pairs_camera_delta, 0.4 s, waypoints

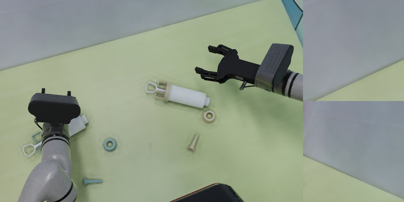R 140 -102 944, -79 -31 52, 51 -81 30, 62. L -240 -14 948, -20 -52 83, 95 10 30, 56. Camera 1007, 0 -28 -96

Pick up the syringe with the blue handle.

R: position x=-48 y=+35 z=-15 rotation rx=+1.4 ry=-9.6 rz=-9.0 | L: position x=+23 y=+34 z=+7 rotation rx=-13.7 ry=-2.2 rz=+10.2 grip=-1
